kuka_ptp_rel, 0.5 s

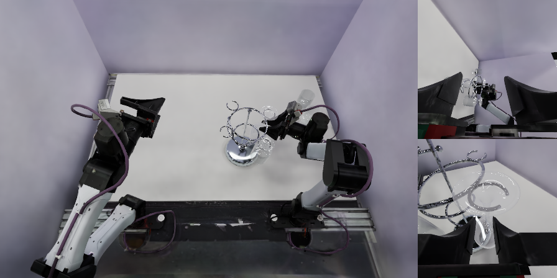R joints -9 90 29 59 -74 -1, 333 -189 169, 41 91 -1, 91 -41 -2, 34. L joints -21 35 52 -22 -6 -76, 245 198 375, 96 -25 -9, 2 -28 96, 86. Camera -203 58 957, 51 -3 -86, -1 -100 3

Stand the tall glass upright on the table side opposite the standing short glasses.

R: PTP_REL {A1 0.05, A2 -0.26, A3 -0.08, A4 -0.31, A5 0.09, A6 -0.34}
R: GRIP(33.9)
L: GRIP(86.2)
